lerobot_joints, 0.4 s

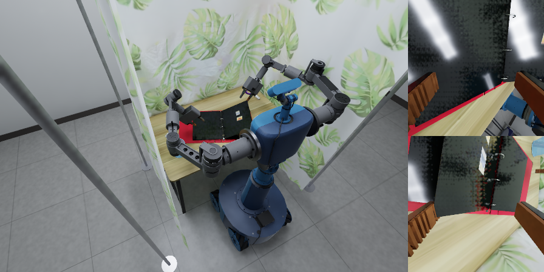R joints 9 80 -33 -49 -85 30, 489 -146 150, -14 64 -75, 17 77 62, 68. L joints -7 62 -47 -130 88 3, 459 244 100, -17 -62 -77, -31 -70 64, 68. Camera -444 649 1166, 57 -28 -78, -44 -90 0
{"right_j1.pos": 9.1, "right_j2.pos": 80.1, "right_j3.pos": -33.3, "right_j4.pos": -48.6, "right_j5.pos": -84.7, "right_j6.pos": 29.7, "right_grip.pos": 100, "left_j1.pos": -6.6, "left_j2.pos": 62.2, "left_j3.pos": -47.5, "left_j4.pos": -130.3, "left_j5.pos": 87.8, "left_j6.pos": 2.6, "left_grip.pos": 100}

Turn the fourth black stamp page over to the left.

{"right_j1.pos": 11.7, "right_j2.pos": 80.2, "right_j3.pos": -35.5, "right_j4.pos": -47.5, "right_j5.pos": -81.2, "right_j6.pos": 37.9, "right_grip.pos": 100, "left_j1.pos": -10.0, "left_j2.pos": 62.0, "left_j3.pos": -53.9, "left_j4.pos": -132.3, "left_j5.pos": 86.8, "left_j6.pos": -4.1, "left_grip.pos": 100}
